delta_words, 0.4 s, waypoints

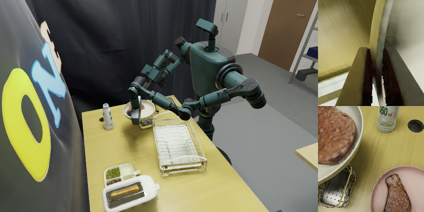R -117 683 1252, -58 68 -45, -60 1 80, 76. L -128 780 993, 2 93 37, 3 -37 93, 6. Camera 962, 0 56 83, 100 0 0

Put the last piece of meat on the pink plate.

R right 35 up 41 near 104 tipnear 1 ccw 11 tipleft 2 open 9 L right 0 close 6
